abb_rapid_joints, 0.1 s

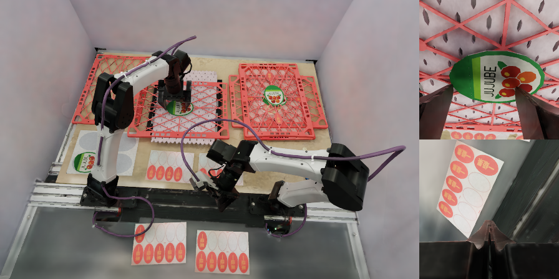R joints 65 72 37 -47 -50 -40, -32 -94 87, -67 40 -63, 74 44 -51, 0. L joints -27 128 108 -62 -4 -31, 388 103 58, 15 1 -99, 7 -100 0, 81. Camera -180 -47 867, 46 0 -89, 5 -100 2
T_ROB_R: MoveAbsJ [65.0,72.2,37.3,-47.1,-50.4,-39.5], vmax, fine, tool0;
T_ROB_R: g_MoveTo 0.0;
T_ROB_L: MoveAbsJ [-26.9,128.5,108.0,-62.0,-4.4,-30.5], vmax, fine, tool0;
T_ROB_L: g_MoveTo 81.3;

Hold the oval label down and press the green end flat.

T_ROB_L: MoveAbsJ [-27.1,129.1,107.7,-58.8,-4.0,-29.2], vmax, fine, tool0;
T_ROB_L: g_MoveTo 81.9;
